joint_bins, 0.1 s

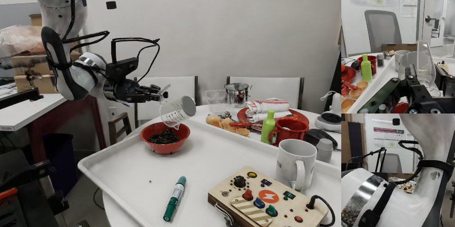R joints 30 68 15 -80 -80 67 -28, 565 153 184, 27 -96 1, -96 -27 0, 27. Camera 164 -369 405, 59 71 -39, 75 -66 -5

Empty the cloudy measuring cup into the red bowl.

119 115 133 116 132 140 128 1
